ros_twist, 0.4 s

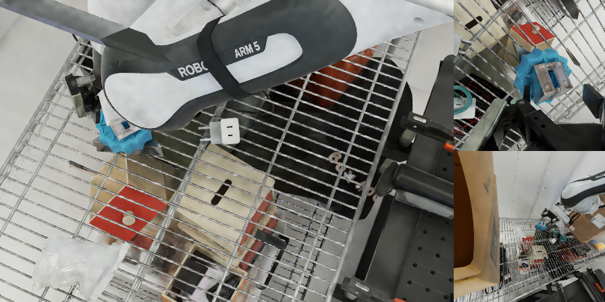R 744 67 105, 14 18 -97, 60 77 23, 66. Camera 446 332 845, 17 -34 -92, -90 -44 0

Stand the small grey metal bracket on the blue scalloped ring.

twist: {linear: {x: -0.047, y: -0.005, z: 0.164}, angular: {x: 0.00, y: 0.00, z: 0.00}}
gripper: {position: 0.066}
